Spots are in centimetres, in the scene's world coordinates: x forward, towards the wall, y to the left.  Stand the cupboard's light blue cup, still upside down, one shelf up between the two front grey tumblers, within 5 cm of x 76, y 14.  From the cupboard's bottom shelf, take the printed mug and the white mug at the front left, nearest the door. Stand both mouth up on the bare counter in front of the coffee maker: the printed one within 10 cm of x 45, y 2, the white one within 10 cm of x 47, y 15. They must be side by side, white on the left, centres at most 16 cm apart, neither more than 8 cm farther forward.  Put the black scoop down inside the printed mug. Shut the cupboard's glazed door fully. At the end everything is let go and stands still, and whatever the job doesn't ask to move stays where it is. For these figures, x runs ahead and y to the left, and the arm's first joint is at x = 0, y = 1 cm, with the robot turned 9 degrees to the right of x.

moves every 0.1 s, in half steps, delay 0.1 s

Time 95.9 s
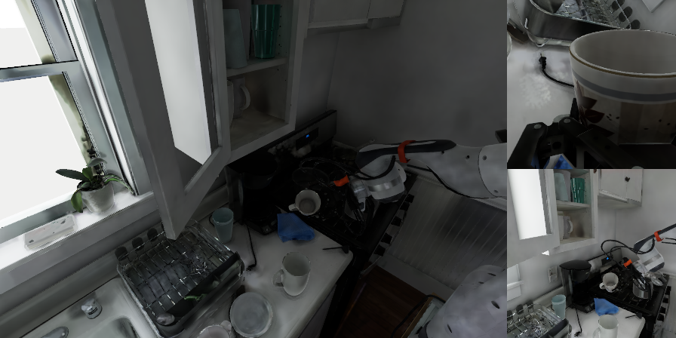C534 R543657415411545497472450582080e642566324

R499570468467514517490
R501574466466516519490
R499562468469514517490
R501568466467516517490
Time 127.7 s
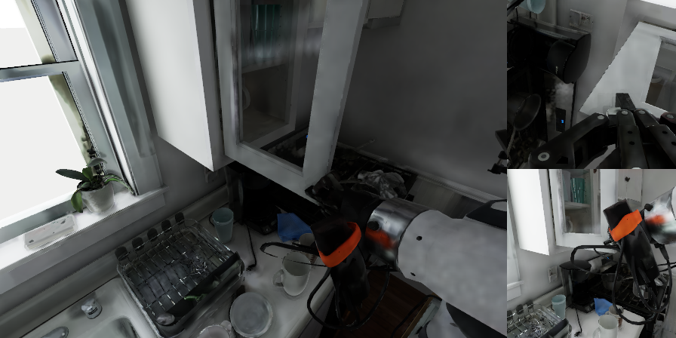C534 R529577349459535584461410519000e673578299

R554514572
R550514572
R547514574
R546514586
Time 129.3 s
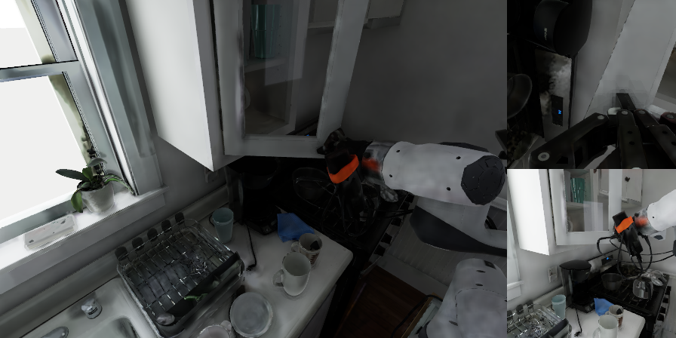C534 R542578392459536584461410520000e677581297

R495502577502492498500
R489502581502488498500
R481498584502486498500
R476496594502482498500
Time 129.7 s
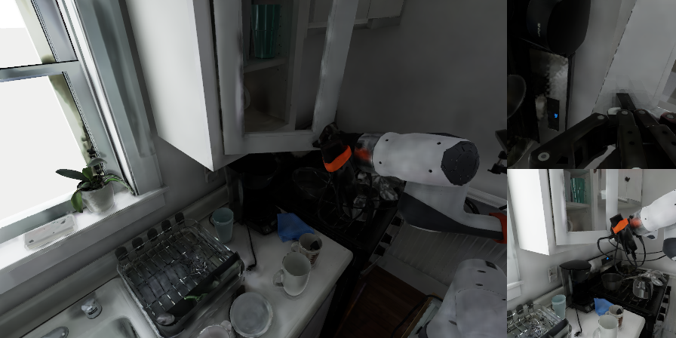C534 R541579403456536582460410519000e673577301

R483496576502486498500
R475496578502486498500e454472530
R467494581502484500500e447470537
R462492590502482500500
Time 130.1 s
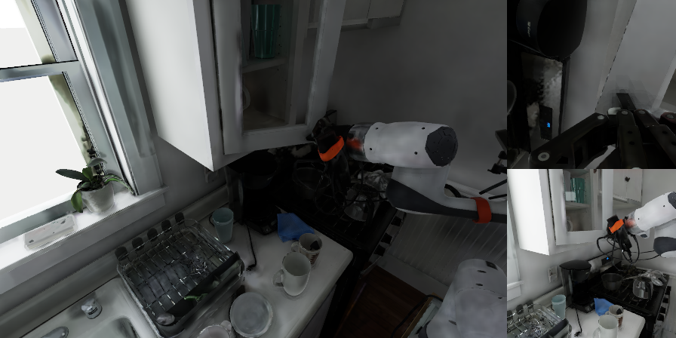C534 R538580414452537580459410516000e668574306

R472494573502486500500
R464494575502484500500
R458492574502484500500
R454490576502482500500
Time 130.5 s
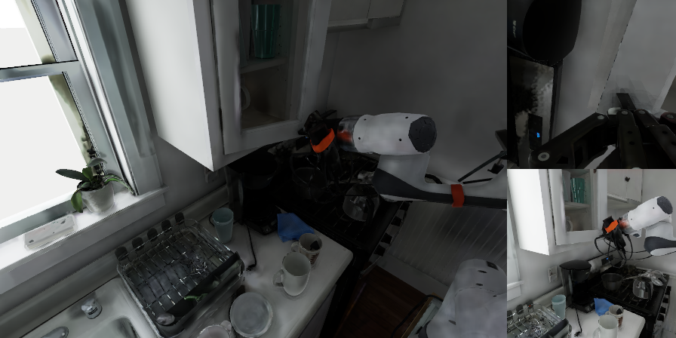C534 R533580424448537577457411513000e661570312

R452490570500482502500
R453490560500484502500
R458490550500486502500
R465490539500488502500
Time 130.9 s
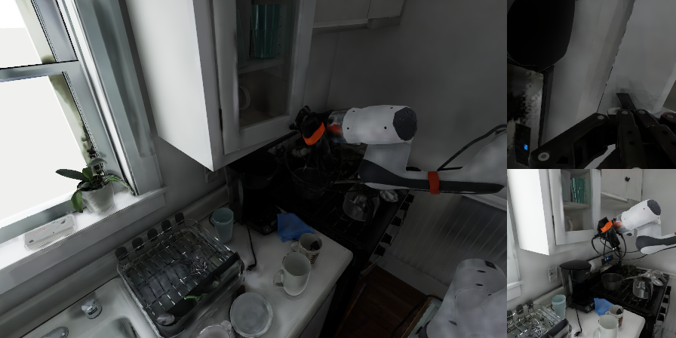C534 R527580434444537574456411511000e655567319

R473488530500490502500
R478488524500490504500
R484488519500492504500
R485488517500492504500
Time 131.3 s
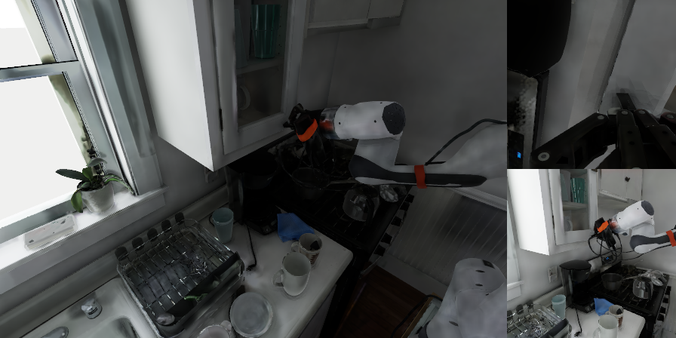C534 R523580437442537572455411510000e651567324

R485488517502492504500
R491488515502492504500
R491488515500492504500
R493488513500494504500
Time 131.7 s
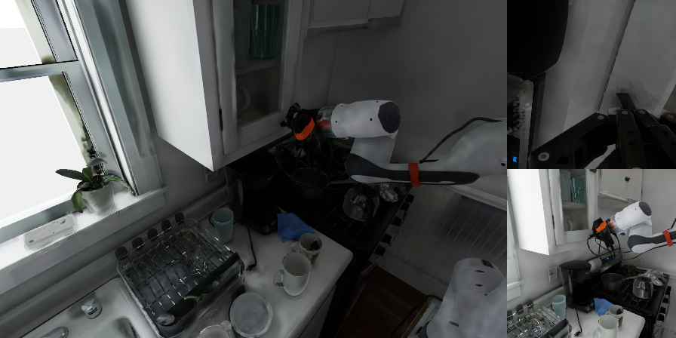C534 R522580439441537572455411509000e649566325

R497488510500494504500
R499488508500494504500
R501488506500494504500
R501488506500496504500
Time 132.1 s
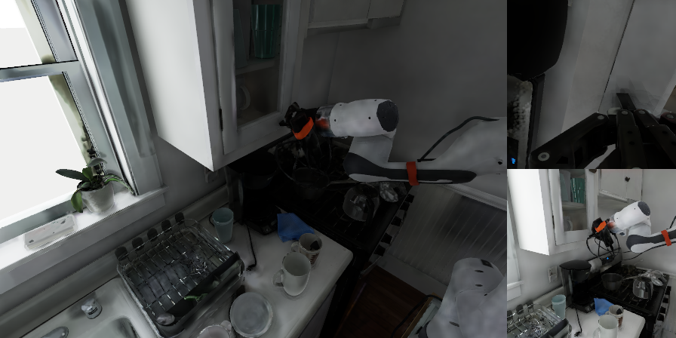C534 R521580439441538571455411509000e649566326

R501488506
R501488506
R501488506
R501488506
R501488506
R501488506
R501488506
R501488506
R501488506
R508486497
R515482489
R533468469
R548456452
R552458449
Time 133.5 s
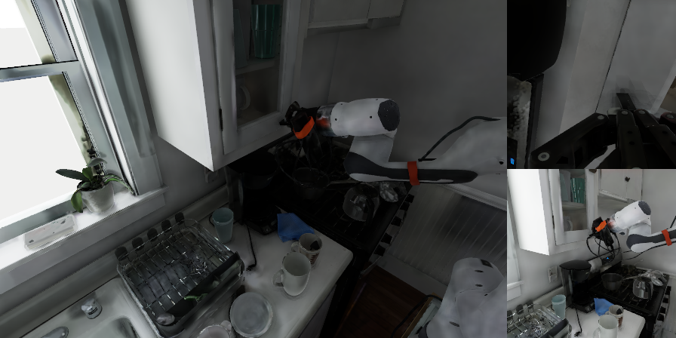C534 R522577438440536571456411509000e651567325

R567452434500496502540
R574448425498496500540
R570454428498496500540
R563462434496496500540
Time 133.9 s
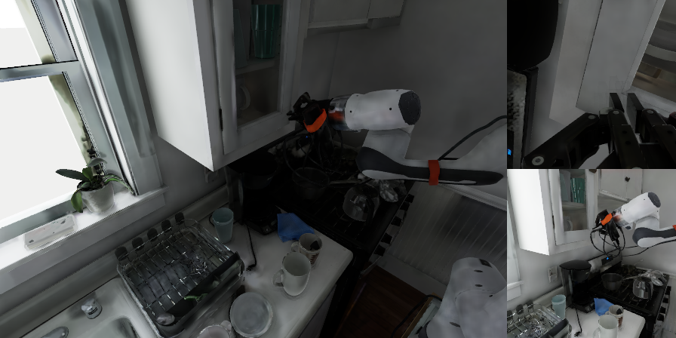C534 R529568431440535572457410508021e659568321

R546482452496494500540
R531500469496494498540
R520510480496494498540
R515512487496496498538
